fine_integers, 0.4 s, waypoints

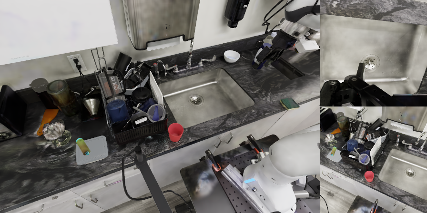R 385 -161 315, 6 26 -96, -15 96 25, 88. Camera -45 490 810, 59 -22 -78, -35 -94 0
38531,-16050,31523,-2088,30268,3966,8778

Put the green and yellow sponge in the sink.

35741,-30678,22573,-249,31940,2294,8778
